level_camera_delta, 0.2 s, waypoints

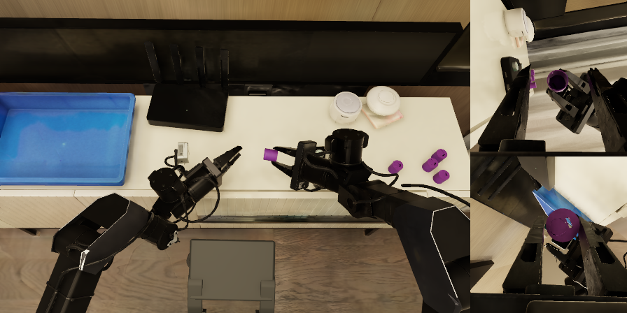R 110 734 361, -69 49 54, -12 65 -75, 27. L 15 738 370, 75 -9 66, 2 -99 -15, 46. Camera 854, 2 90 44, 100 -2 0

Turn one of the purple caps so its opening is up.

R500500500500500500492 L512503503500502497500
